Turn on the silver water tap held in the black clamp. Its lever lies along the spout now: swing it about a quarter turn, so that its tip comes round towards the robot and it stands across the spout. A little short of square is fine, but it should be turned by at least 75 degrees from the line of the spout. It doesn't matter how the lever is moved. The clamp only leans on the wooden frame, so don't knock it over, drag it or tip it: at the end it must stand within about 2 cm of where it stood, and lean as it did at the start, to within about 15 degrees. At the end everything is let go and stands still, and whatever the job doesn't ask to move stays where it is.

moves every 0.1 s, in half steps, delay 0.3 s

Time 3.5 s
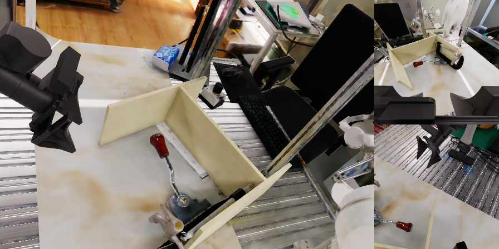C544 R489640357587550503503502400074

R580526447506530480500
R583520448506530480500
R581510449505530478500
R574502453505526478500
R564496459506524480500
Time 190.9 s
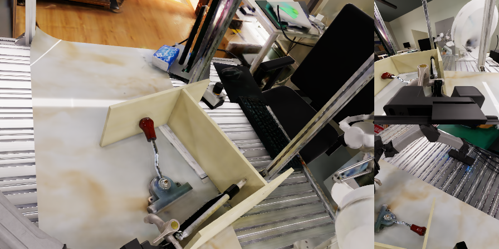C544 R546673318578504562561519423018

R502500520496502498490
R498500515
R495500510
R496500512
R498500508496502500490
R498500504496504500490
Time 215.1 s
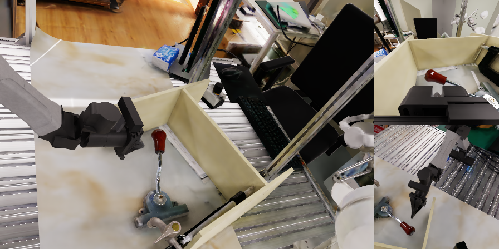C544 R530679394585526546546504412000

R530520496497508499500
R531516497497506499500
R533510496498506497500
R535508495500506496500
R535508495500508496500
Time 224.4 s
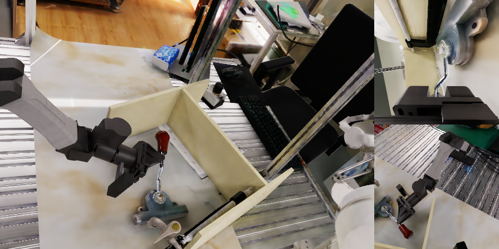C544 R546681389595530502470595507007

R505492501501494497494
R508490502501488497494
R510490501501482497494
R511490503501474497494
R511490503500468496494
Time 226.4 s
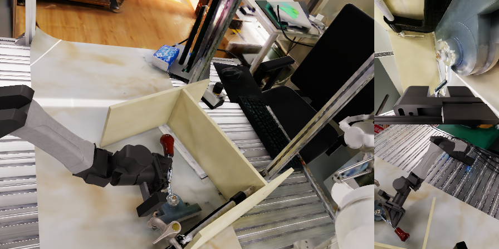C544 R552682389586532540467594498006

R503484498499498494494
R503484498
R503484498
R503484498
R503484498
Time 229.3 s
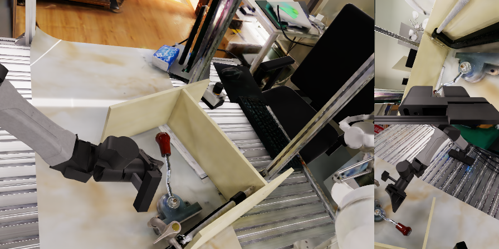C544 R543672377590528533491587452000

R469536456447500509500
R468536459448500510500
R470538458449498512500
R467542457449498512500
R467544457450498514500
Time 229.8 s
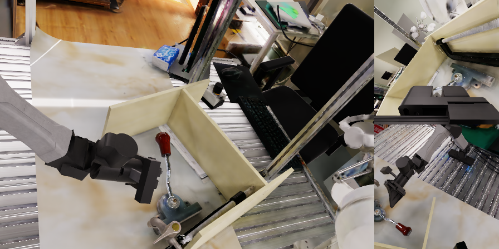C544 R542672370592530525498569427000

R467544457450498514500
R468546459451496516500
R468550459453496515500
R471552459453496515500
R472552461455496515500
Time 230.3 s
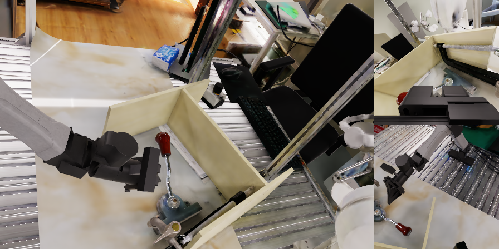C544 R542674363592533519503544410000

R471554464461496517500
R470556469466496518500
R470554478476498519500
R471556483480500521500
R471558483482500520500
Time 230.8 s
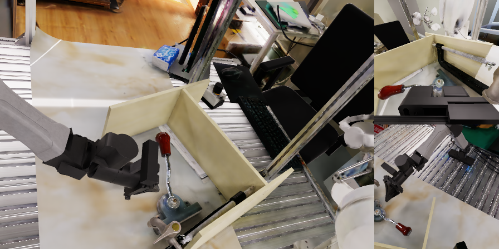C544 R542676357593535514507519402000

R472562482480498521500
R472562482480498521500
R474564483485500521500
R474562488489502521500
R474560492494502520500
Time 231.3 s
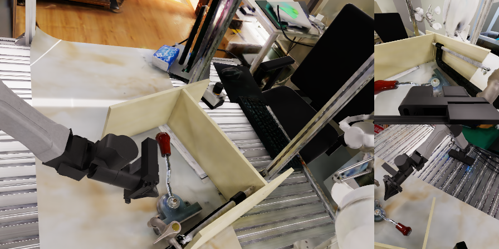C544 R542677354593536512510507401000

R474562495496502521500
R474560495499502522500
R473560498499504522500
R475558497501504521500
R477552497501502518500
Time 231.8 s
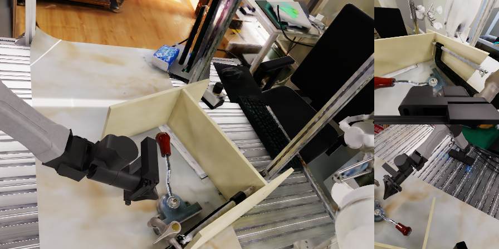C544 R542677352592537511511501401000

R481544500501500513500
R487532501501500509500
R494514501
hold
R505488501
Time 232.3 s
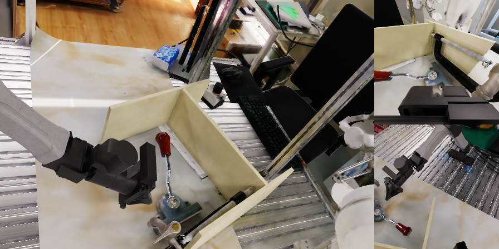C544 R539684352589544509510501400000

R505488501
R505488501
R505488501
R505488501
R505488501
R505488501
R505488501
R504490500
R503490501
R503492501
R503494501
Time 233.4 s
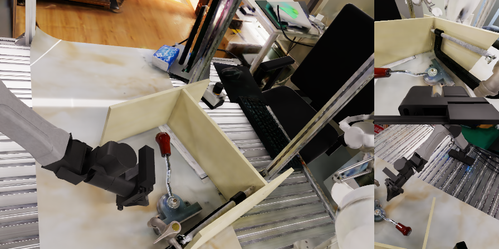C544 R538686352588546509510502400000

R501494502
R500494500
R500494500
R501494502
R501494502
R500494500
R500494500
R501496502
R501496502
R500496500
R513510499
R526526496
R537534496
R542552496
R532562495500500507500
R526560496500500507500
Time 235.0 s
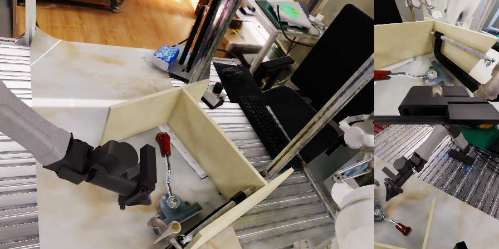C544 R540684352590543509510501400000

R521548496500500507500
R519538496499500510500
R517536497499502510500
R515542498500500512500
R511552498499500514500
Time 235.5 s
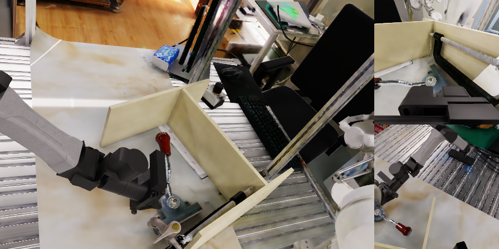C544 R548687352591541509510501400000

R509562499500500516500
R502564499499500517500
R500562500499500517500
R500558500499500514500
R501554502499500514500
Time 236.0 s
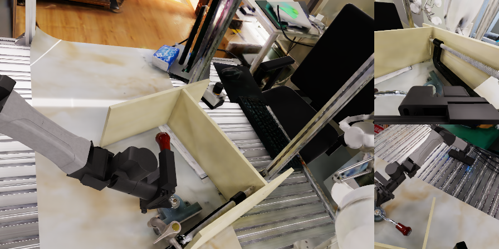C544 R553684352592539509510501400000

R504554502499500514500
R504556502499500514500
R499556503499500514500
R493558504499500514500
R490558503499500514500
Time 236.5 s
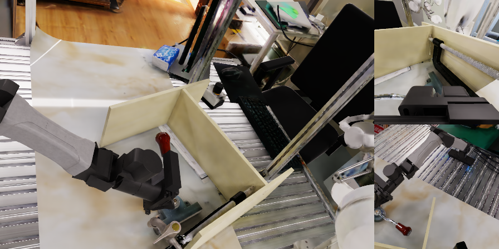C544 R556685352591539509510501400000

R491558501499500514500
R491556501499500514500
R492554502500500512500
R489550502500500512500
R491536501501500509500
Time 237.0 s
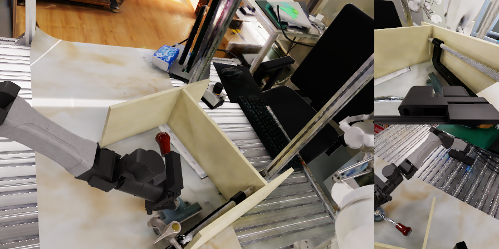C544 R556685352591540509510501400000

R493520500500500507500
R494520501500500507500
R493520500
R493520500
R493518500
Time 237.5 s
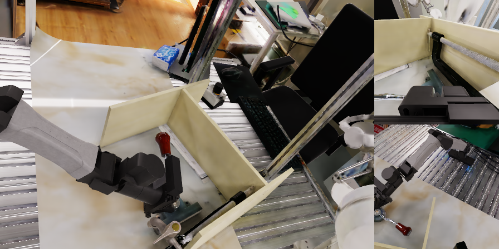C544 R556689352590543509509501400000

R493520500
R493518500
R493518500
R494518501
R493518500
R493518500
R495518499
R494518501
R494516501
R495516499
R495516499
R495516499
R494516501
R495516499
R485508498
R476500496
R464492498500500504520
R452484501499500505520
R448484510500500507517
R453484526501496506500
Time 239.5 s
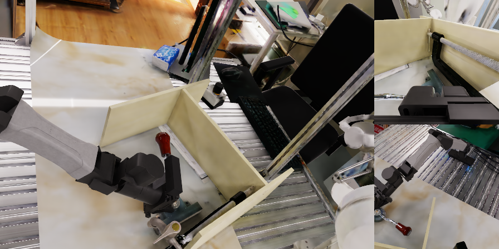C544 R556689352590542509509501400001

R470486535500496504500
R480486540500496504500
R493486539500496504500
R499488540500494504500
R506488541500492504500
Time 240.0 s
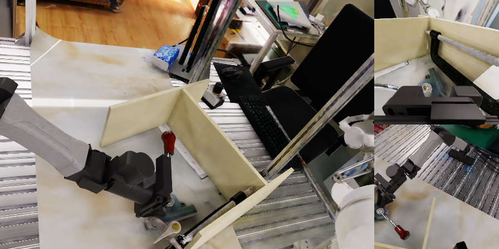C544 R550689350590543506506501400020

R515488540502490503500
R519488540503484501500
R519488540503478498500
R518488538503474498500
R517488536502472499500
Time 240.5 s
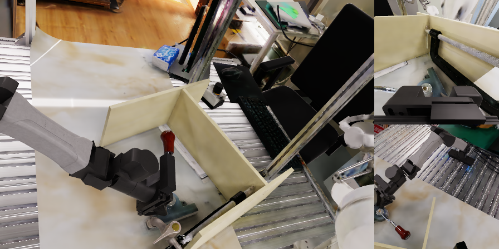C544 R552689351589545504505500400020

R512488532502476499500
R511488526502476499500
R513488525502476499500
R510488524501478497500
R510488524501478497500
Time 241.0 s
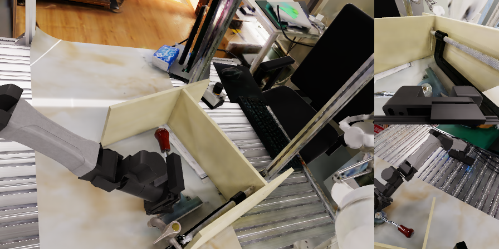C544 R555689354588545511512501401019

R511488522502476499500
R509488523502478499500
R504490519501484497500
R497490518501488497500
R496488516502490499500
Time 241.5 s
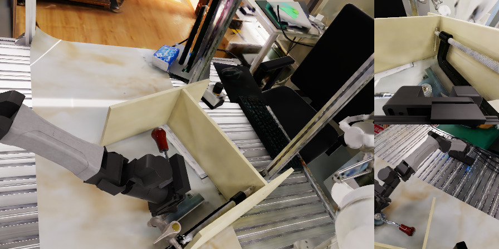C544 R558689355587546519520501402019

R498490515502490499500
R496488516502490499500
R498488515502490499500
R498490515502492499500
R498490515502494499500
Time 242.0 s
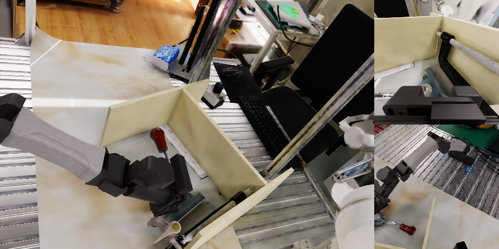C544 R559689355587545521523501403019

R499490514
R500490512
R500490512
R499490510
R501490509
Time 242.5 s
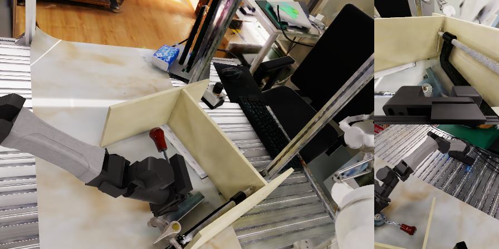C544 R558689355586545523526501403019

R501490509
R501490509
R500490507
R501490506
R501492506
R501492506
R501492506
R502492503
R503492501
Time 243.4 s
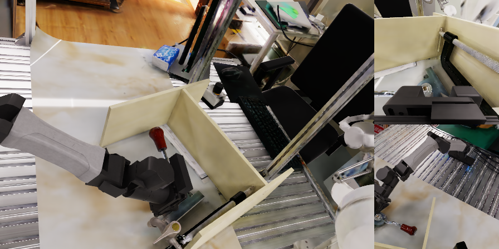C544 R558689356586546524526502404019

R502492499
R503492498
R502492496
R502492496
R502492496
R502492496
R502492496
R502492499
R493492492501500497480
R486492488501500497480
R476490484499500498493
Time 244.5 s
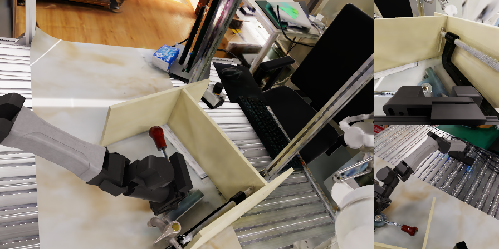C544 R558689357585546525527502404019

R472486477
R473484479497504495500
R478482483496504493500
R482482494495506491500
R484482508496506489500
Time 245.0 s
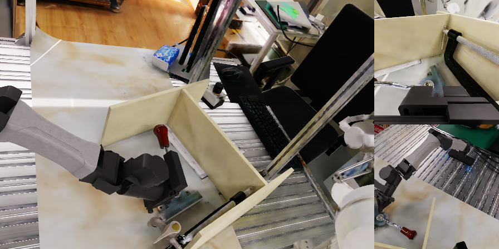C544 R553689358584547527529505404000

R488484519494508490500
R494484525495508491500
R503486517497508490500
R513488511497506490500
R520488502497508490500
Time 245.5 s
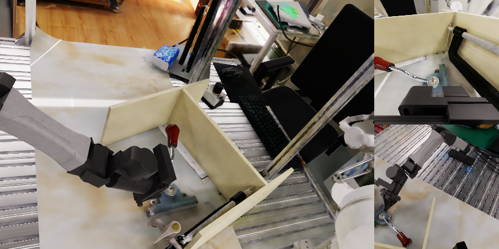C544 R546689362583548528529505404000

R525490499497508490500
R526490493496508489500
R531490493496508489500
R537492484494508487500
R542492477494510487500
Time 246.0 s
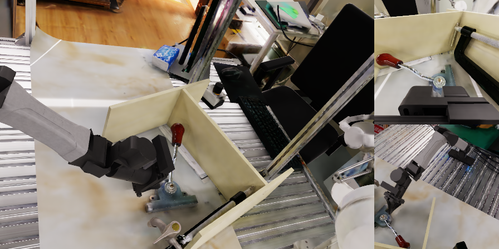C544 R545689369583548528530505405000

R544492469493512488500
R543492467493512488500
R538492466493512488500
R535492465493512488500
R533492461493512488500
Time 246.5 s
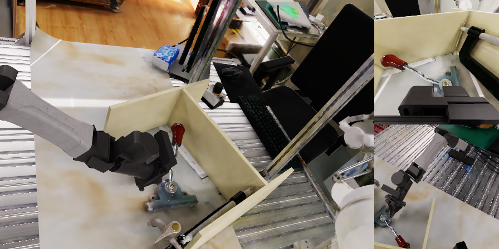C544 R546689373582549530531506405000

R533492461494512487500
R533492461494512487500
R533492461494512487500
R530492465494510487500
R524492474496508489500
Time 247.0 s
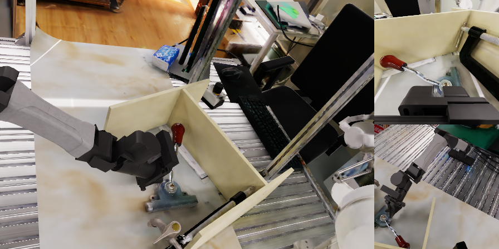C544 R547689373582549530531506405000

R517492478495506491500
R510492482496504493500
R509494483497504495500
R507494484
R505494485
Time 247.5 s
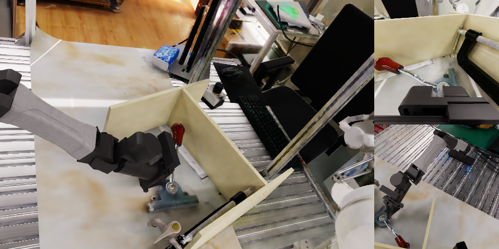C544 R550689372584546527529504404000

R503494489
R502494492
R501496497
R500496500
R498496504
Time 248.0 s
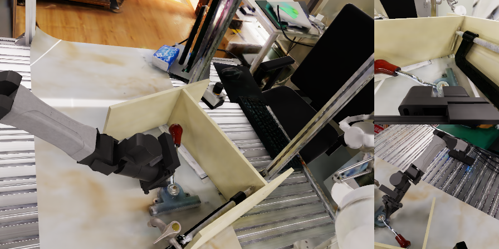C544 R551689370585545526528502404000

R499496505
R499498505
R499498505
R499498505
R499496505
R499498505
R498498504
R501498502
R506498499
R510498494
R515498491
R518498487
R518498484
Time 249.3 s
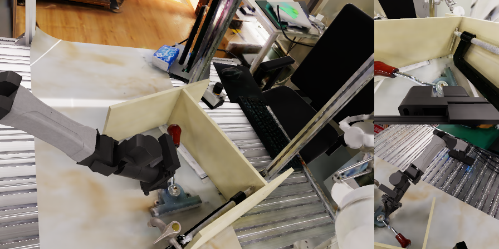C544 R551689369586545525527502404000

R512502488
R509508492
R508514493500496504500
R503520498500496507500
R500526500501494509500
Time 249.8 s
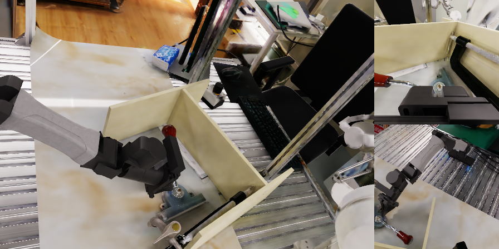C544 R555686367587543524526501403000

R497530502500494512500
R494530506500494512500
R491530508500494512500
R489528509502494511500
R490528511502494511500
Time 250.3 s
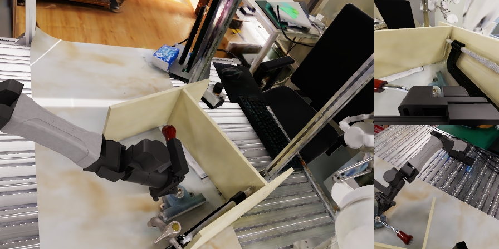C544 R557685364588541522525500403000

R490526511501494509500
R490526511501494509500
R490526511501494509500
R490524511501494509500
R492524510501496509500
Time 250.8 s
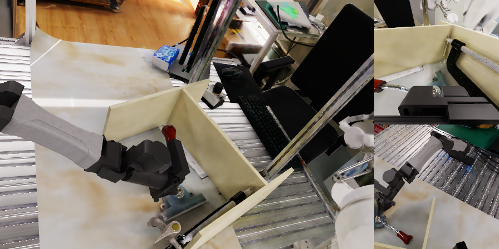C544 R557685364588542523525500403000

R491524508500498507500
R491524508501498506500
R491522505
R492520502
R492520502
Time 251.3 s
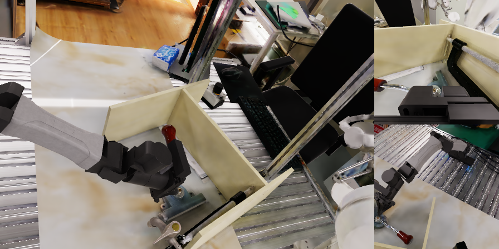C544 R557686364587543524526501404000

R491520501
R491520501
R493520500
R493520500499500505500
R492518498500500507500
R492518498500502507500
R492518498500500507500
R492518498500500507500
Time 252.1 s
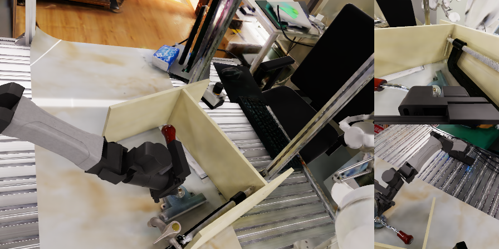C544 R558686364587542525527501404000

R492518498499500505500
R493518500499500505500
R487506498499502503500
R484492496502506499500
R483490499501510495531
R480486502503512493531
R484486505503514493526
R492486495500520493500
R504488495502516496500
R513488494501514502500
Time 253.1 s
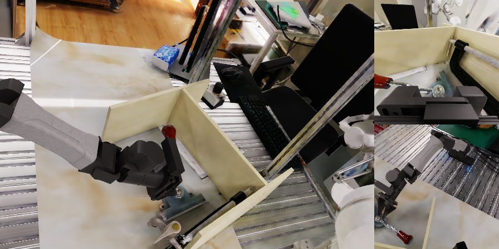C544 R556686367589537526527502404030

R511488496501512502500
R517490497501510502500
R522490498499508498500
R526492501499508498500
R521492499499508498500
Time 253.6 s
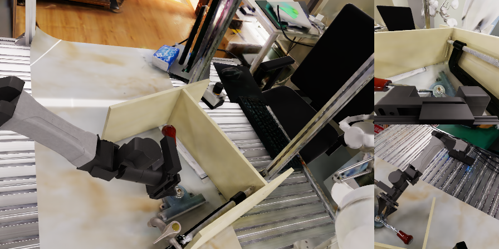C544 R556686367591536522523502403032

R516498500499506498500
R514500501
R514502501
R510502501
R507502500
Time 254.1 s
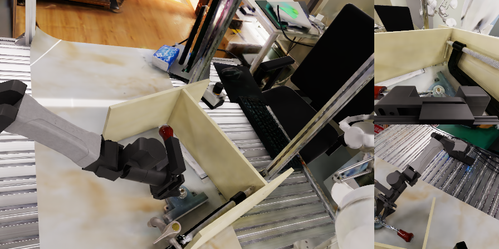C544 R559686367591536521522502402032

R504502500
R504502500
R504502500
R504502500
hold
hold
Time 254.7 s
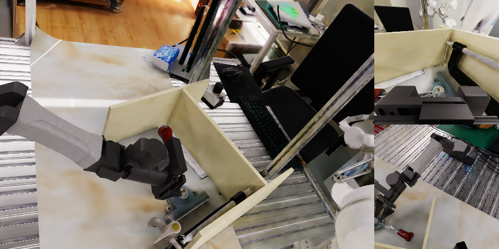C544 R560686367591535520521501402032

hold
hold
hold
R502496499
R503488498
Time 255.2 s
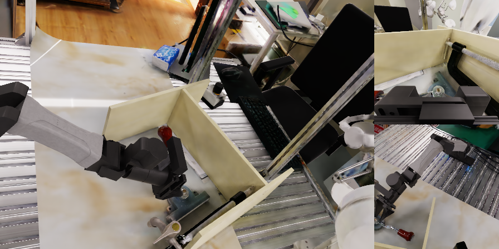C544 R560686367592535519520501402032

R508488498
R512488497
R517488497
R518488499
R512490497
